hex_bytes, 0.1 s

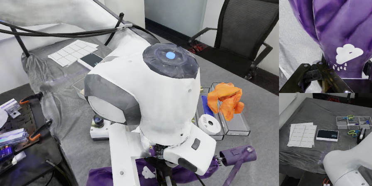R 25 460 185, -2 100 -1, -18 0 98, 60. Camera 611, -4 68 74, 100 6 0

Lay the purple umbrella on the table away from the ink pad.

7DC7A8898800800800C31
